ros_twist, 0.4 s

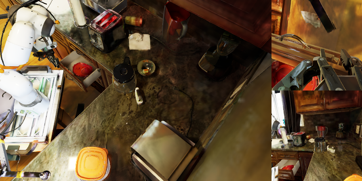R -17 419 134, 18 -37 -91, -81 47 -35, 33. Camera 635 -477 1446, 1 45 -90, 100 -2 0

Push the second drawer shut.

twist: {linear: {x: 0.119, y: 0.123, z: -0.007}, angular: {x: 0.76, y: -0.28, z: 0.22}}
gripper: {position: 0.032}
